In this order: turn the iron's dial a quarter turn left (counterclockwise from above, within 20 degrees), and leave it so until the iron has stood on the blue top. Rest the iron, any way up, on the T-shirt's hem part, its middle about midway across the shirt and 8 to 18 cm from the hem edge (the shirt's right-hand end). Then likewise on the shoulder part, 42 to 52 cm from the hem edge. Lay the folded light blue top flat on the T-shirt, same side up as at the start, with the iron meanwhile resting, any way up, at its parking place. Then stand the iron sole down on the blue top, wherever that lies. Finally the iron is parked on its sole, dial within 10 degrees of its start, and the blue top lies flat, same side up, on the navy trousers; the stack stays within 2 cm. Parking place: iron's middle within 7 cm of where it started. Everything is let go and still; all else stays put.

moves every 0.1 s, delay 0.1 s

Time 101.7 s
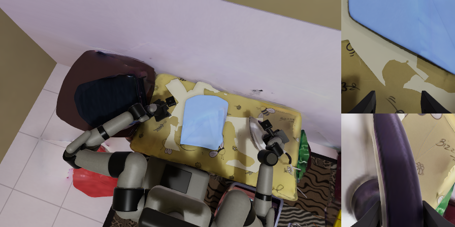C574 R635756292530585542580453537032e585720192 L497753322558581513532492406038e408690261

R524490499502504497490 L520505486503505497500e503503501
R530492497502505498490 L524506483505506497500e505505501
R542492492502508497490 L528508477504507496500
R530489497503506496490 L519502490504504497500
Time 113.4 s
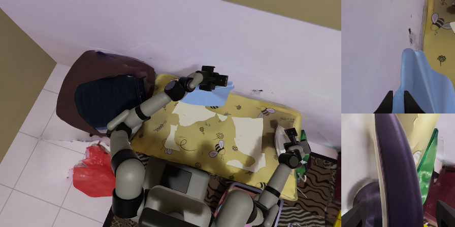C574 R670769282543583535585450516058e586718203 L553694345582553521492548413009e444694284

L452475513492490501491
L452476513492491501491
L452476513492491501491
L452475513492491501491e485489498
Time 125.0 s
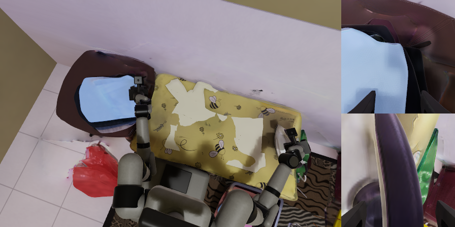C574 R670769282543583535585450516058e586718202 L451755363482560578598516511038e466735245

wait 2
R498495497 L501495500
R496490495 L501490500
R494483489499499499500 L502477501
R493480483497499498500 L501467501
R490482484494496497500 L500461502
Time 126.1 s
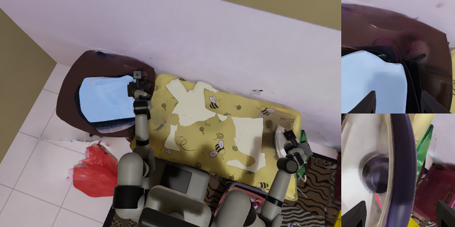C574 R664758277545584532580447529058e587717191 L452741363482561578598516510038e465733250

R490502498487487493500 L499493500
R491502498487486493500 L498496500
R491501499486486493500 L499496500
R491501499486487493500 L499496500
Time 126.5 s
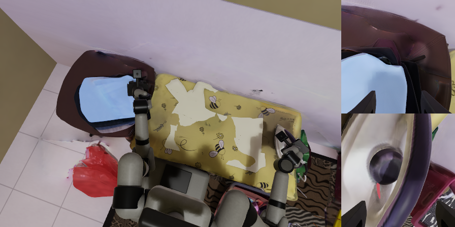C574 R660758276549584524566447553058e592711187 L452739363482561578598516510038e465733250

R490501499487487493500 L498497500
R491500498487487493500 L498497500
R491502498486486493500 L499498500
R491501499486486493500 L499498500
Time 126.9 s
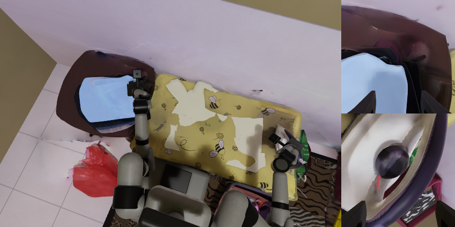C574 R657758276553583518549452573058e596705185 L452739363482561577598516510038e465733251

R491501499487487493500
R490501499487487493500
R490502498486487493500
R491501498486487493500
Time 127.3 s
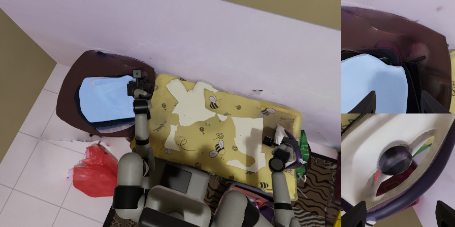C574 R654758276558580514533461586058e599700184 L452738363482561578598516510038e465733251

R492500499487486492500
R492499499487486492500
R491499499487487493500
R494500499492493496500
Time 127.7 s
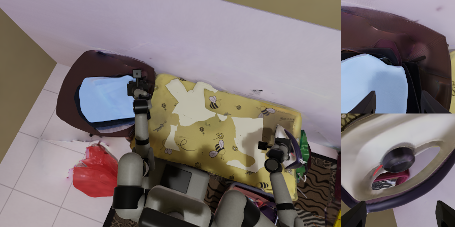C574 R649759275564576511510477597058e602694185 L452738363482561578598516510038e465733251

R496498501493493496500e501497500
R495498500491491495500
R494500499492492496500
R495500499492492495500
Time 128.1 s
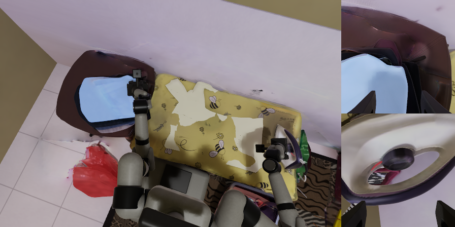C574 R647759276568573510498488599058e603691185 L452738363482561578598516510038e465733251

R494500499491491495500
R494500500493493496500
R497498500495496497500
R498499500497498499500
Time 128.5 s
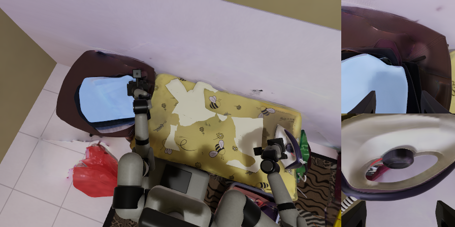C574 R646759275570570510489497599058e604689185 L452738363482561578598516510038e465733251

hold
hold
hold
hold
R502504500499499498500
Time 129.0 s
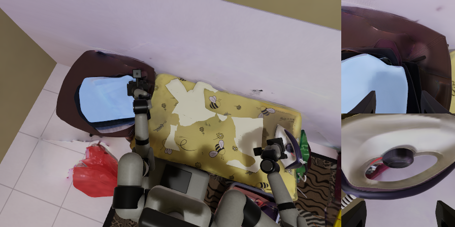C574 R645759275571570510487499599058e604689186 L452738363482561578598516510038e465733251

R504508499499498496500
R509517498500497493500
R513523499500496491500
R515530499499495489500
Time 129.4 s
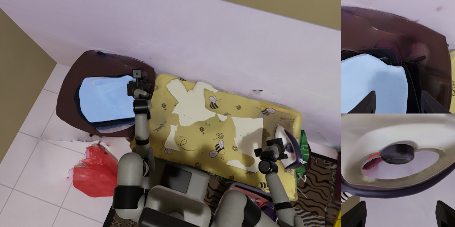C574 R648760276576564511484501599058e603692186 L452738363482561578598516510038e465733251

R517531500499494488500
R511519502501496493500
R511514504501497495500
R514512506501497494500
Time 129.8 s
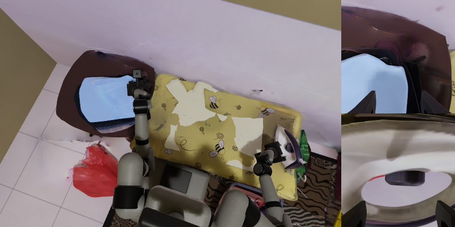C574 R654772274584552516477507597058e597703187 L452738363482561578598516510038e465733251

R512513502500498496500
R507510504
R509507504
R512503505501500499500
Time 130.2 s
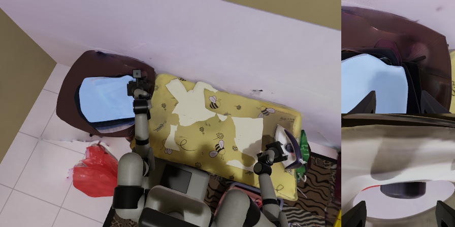C574 R659776275586548518476508597058e595707190 L452738363482561578598516510038e465733251

R507501505e495507504
R504502504
R506502503
R507503501
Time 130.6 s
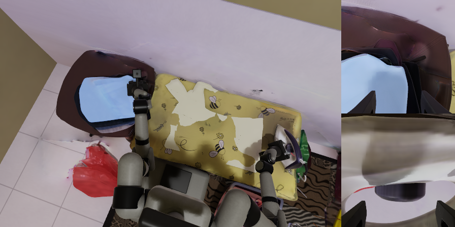C574 R662776276586547518476508597058e594709192 L452738363482561578598516510038e465733251

R507501503
R506500504
R506500503
R503501502
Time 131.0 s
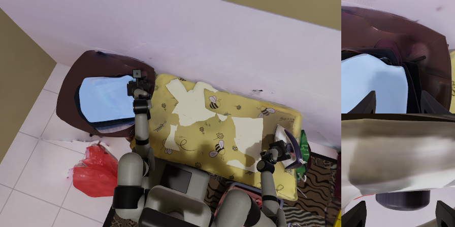C574 R664777277586547518476508597058e593709193 L452738363482561578598516510038e465733251

R502500502
hold
hold
hold
hold
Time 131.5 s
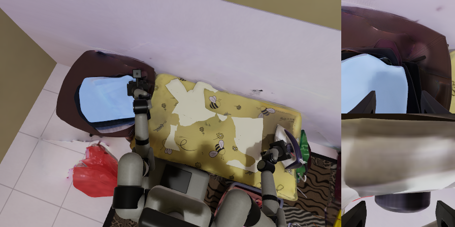C574 R665777277586547518476508597058e593710194 L452738363482561578598516510038e465733251

hold
hold
R503500501500498500500
R507501502500497500500
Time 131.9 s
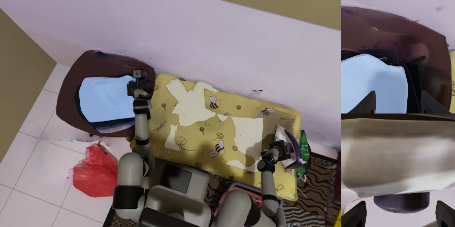C574 R665777277586547519475508596058e593710194 L452738363482561578598516510038e465733251

R508501501
R505500502
R501500502500500500480
R500499501500500500480
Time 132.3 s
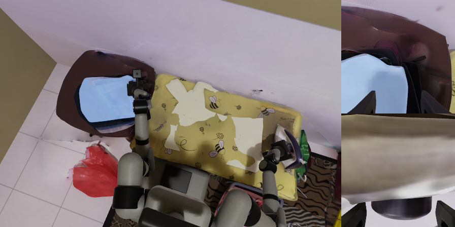C574 R668778278586547520473508596054e593710195 L452738363482561578598516510038e465733251

R500500500500499500490
R500500500500500500490
R499501500500500500490
R500500500500502500490
R500500500500505500490
R499500501500510500490
R499500501500513500490
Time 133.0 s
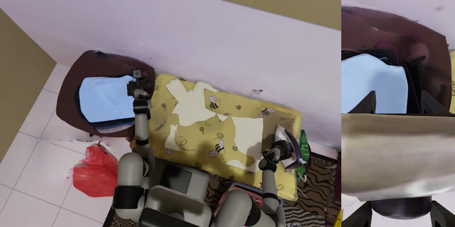C574 R668778278587547517477508597049e593711197 L452738363482561578598516510038e465733251

R500500501501515499490
R500500501501515499490
R499500501501515500490
R499500501500515500490
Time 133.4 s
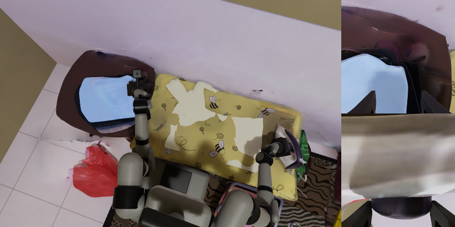C574 R668778278588547502493508599049e590714203 L452738363482561578598516510038e465733251

R499500500500515500490
R499501500501514500490
R498501501501510500490
R498501501501507500490
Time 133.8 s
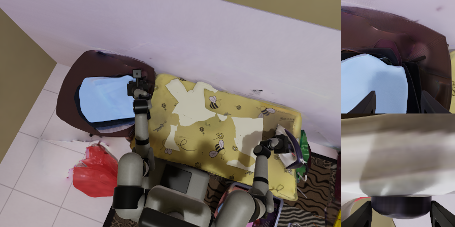C574 R668778279587546484513508599049e586715213 L452738363482561578598516510038e465733251

R499500500501505500514e501495509
R499501499501503501508e503495505
R499499499500501500505
R502498497
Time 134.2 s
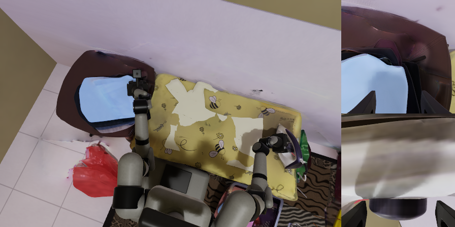C574 R667778279586547481517508598057e586715216 L452738363482561578598516510038e465733251

R501499497
hold
hold
R495499499500498500500
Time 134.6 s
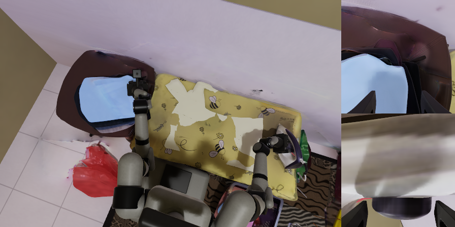C574 R668778279586547480518508598056e586714216 L452738363482561578598516510038e465733251

R490498500500496500500
R490498499500490500500
R491502495499484500500
R496504492498481500500
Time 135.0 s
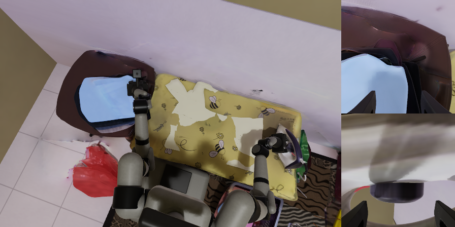C574 R665775280588546489509506599056e588714209 L452738363482561578598516510038e465733251

R498505491498481500500
R501503494498481500500
R502503495498482501500
R505503496498487501500
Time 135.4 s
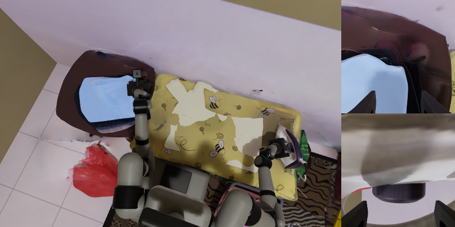C574 R664776278589546509487506599056e593710198 L452738363482561578598516510038e465733251

R506503499499491500500
R504502501500495500500
R503501499
hold
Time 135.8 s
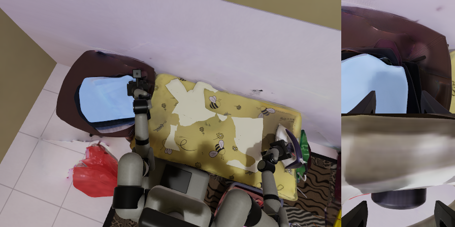C574 R666777278586546521473507596056e595707195 L452738363482561578598516510038e465733251

hold
hold
hold
hold
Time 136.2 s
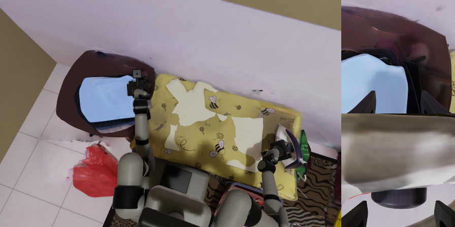C574 R666777278586546521473507596056e595707195 L452738363482561578598516510038e465733251

hold
hold
R504502500499503501500
R508503501499506500500
R507502503501505500500
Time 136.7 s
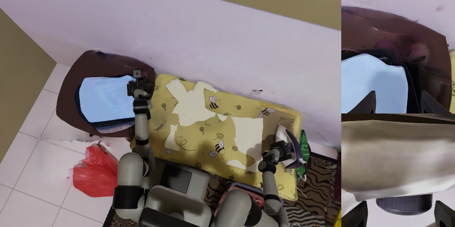C574 R667778277586547520473508596056e595707195 L452738363482561578598516510038e465733251

R503500505
R501500503500501500483
R500499502500501500483
R500499501500500500491
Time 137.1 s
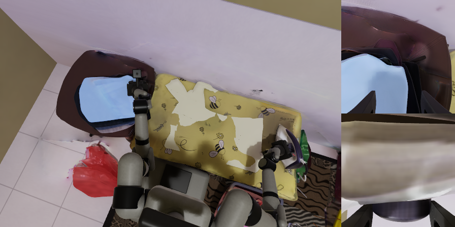C574 R668778278587547516478508597047e594709198 L452738363482561578598516510038e465733251

R500499500500500500492
R499500501500500500492
R500499501500503500490
R499500501500506500490
R500499501500510500490
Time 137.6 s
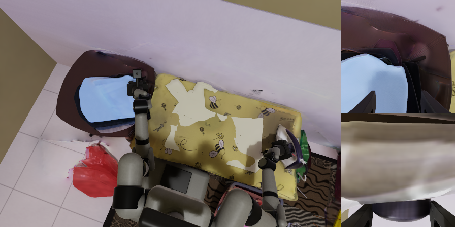C574 R668778278587547516478508597047e594709198 L452738363482561578598516510038e465733251

R500499501500512500490
R500499501500514499490
R501499501501514499490
R500499501501514500490
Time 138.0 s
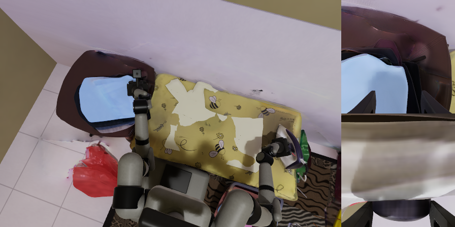C574 R668778278588547502494509599047e591712204 L452738363482561578598516510038e465733251

R500499501501514500490
R500499501501512500490
R500499501501510500490
R500498501501505499514
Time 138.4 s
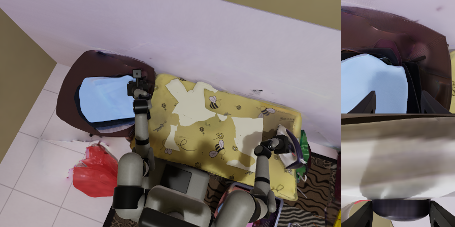C574 R669778278587547486511508599047e588714212 L452738363482561578598516510038e465733251

R500499500501502499510
R500498500501501499507
hold
hold
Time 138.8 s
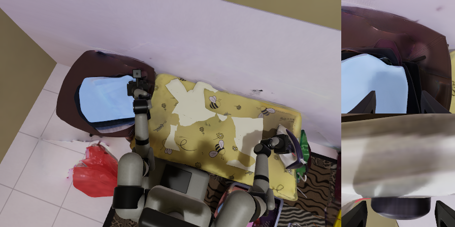C574 R669778279587547483515508598057e587714215 L452738363482561578598516510038e465733251

hold
R495500501500499500500
R490500502500497500500
R490499500500491500500
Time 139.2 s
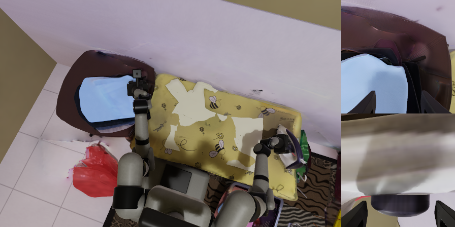C574 R668778279587547483516508598057e587714215 L452738363482561578598516510038e465733251

R491502495499486500500
R497504491498484500500
R499504491498484500500
R501503494498485501500
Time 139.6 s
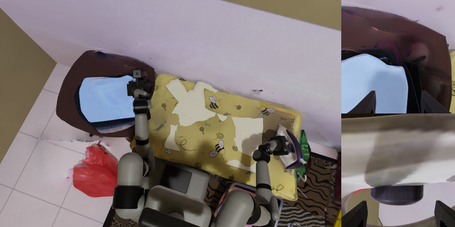C574 R665776279589546499498506600057e590713204 L452738363482561578598516510038e465733251

R502503495498485501500
R504503497499489501500
R505504498499492501500
R503503500499496501500
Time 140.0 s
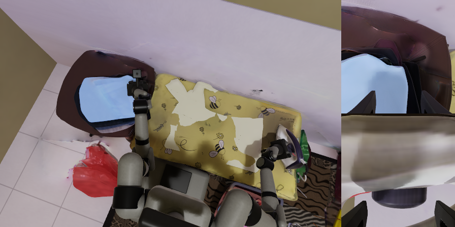C574 R666777278588546514480506598057e594709197 L452738363482561578598516510038e465733251

R503502497
R501501498
hold
hold
R501501499
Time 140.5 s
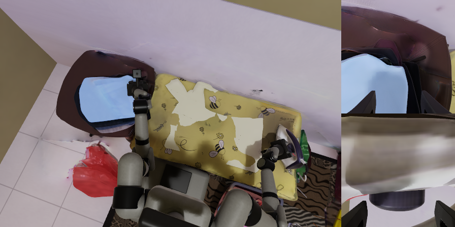C574 R667777278587546516478507597056e594709197 L452738363482561578598516510038e465733251

hold
hold
hold
R504501500
R508501499500501500500
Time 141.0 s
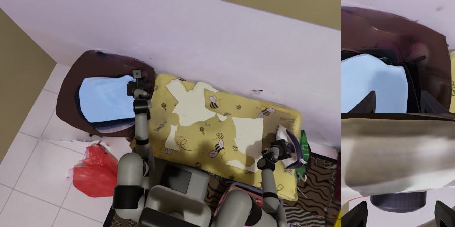C574 R667777278587547516478507597056e594709197 L452738363482561578598516510038e465733251

R507502499
R503500504
R502500502500500500482
R500500501500500500482
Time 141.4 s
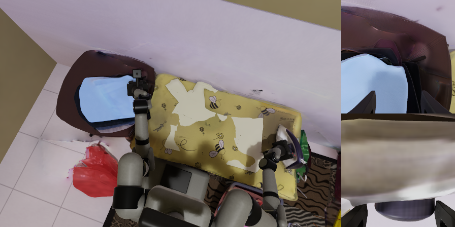C574 R669778277587547515479508597052e594709198 L452738363482561578598516510038e465733251

R500500499500501500491
R500501500500501500491
R500500501500501499491
R500500500500503499490
R500500500500505500490
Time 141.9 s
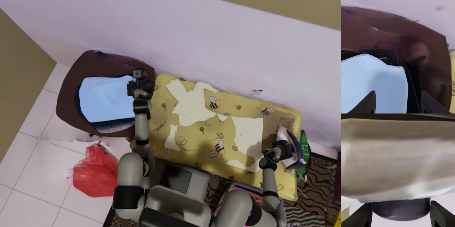C574 R669778278587547515479508598048e593709199 L452738363482561578598516510038e465733251

R500501500500509500490
R500500500500512500490
R499500500500513500490
R500499501500513499490
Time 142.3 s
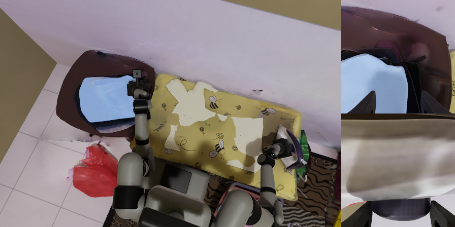C574 R669778278588547506489508599048e592711202 L452738363482561578598516510038e465733251

R500499501500513499490
R500499501500513500490
R500498501501510500490
R500499500500509499490
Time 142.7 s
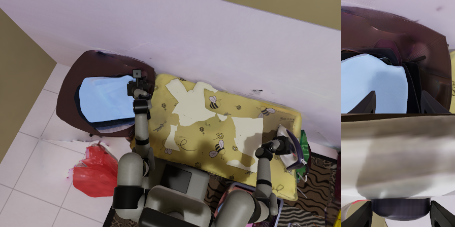C574 R669778278587548489508508599048e589713210 L452738363482561578598516510038e465733251

R500498502501505499514
R500499500500502500509
R500498501501500500506
hold
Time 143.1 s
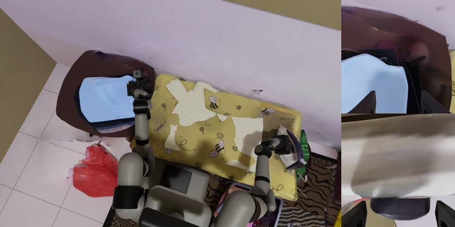C574 R669778278587547484513508599057e587714213 L452738363482561578598516510038e465733251

hold
hold
R495499501500499499500
R490499501500498499500
R492500500
